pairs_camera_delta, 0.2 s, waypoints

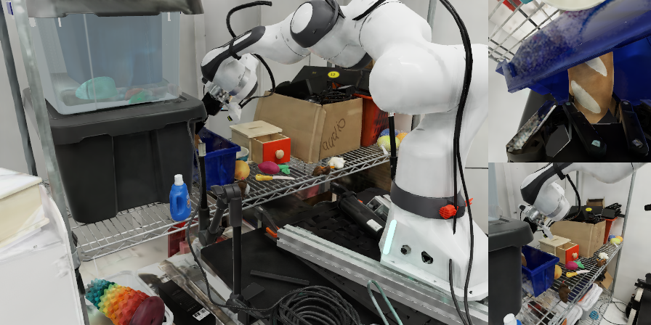R -191 -96 1446, -61 73 32, -2 38 -92, 50. Camera 569, -1 -93 -37

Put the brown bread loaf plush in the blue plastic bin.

position x=-10 y=+18 z=+18 rotation rx=+1.0 ry=-1.3 rz=+0.5 grip=-40
